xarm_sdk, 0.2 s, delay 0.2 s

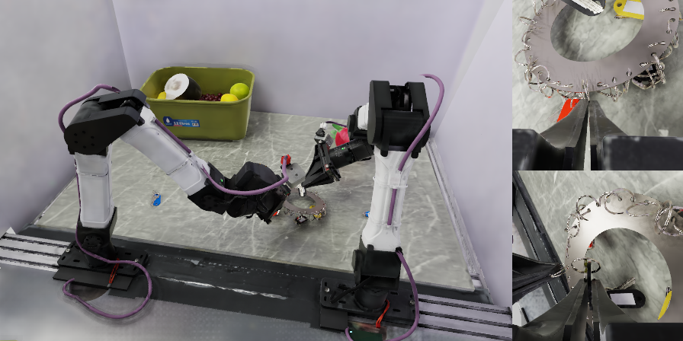R 290 -148 82, -9 85 -51, 35 -45 -82, 4. L 198 -88 74, 73 -52 -45, -66 -70 -26, 3. Camera -452 -143 705, 77 14 -62, 17 -98 0
right.set_servo_cartesian([290.1, -147.7, 82.0, -121.9, -14.9, 15.2])
right.set_gripper_position(37)
left.set_servo_cartesian([197.5, -87.9, 73.8, -150.0, -59.1, -69.5])
left.set_gripper_position(25)

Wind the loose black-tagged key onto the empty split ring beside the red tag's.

right.set_servo_cartesian([282.3, -149.1, 83.7, -121.3, -13.6, 15.1])
right.set_gripper_position(0)
left.set_servo_cartesian([197.9, -87.7, 75.8, -151.1, -61.5, -68.9])
left.set_gripper_position(0)
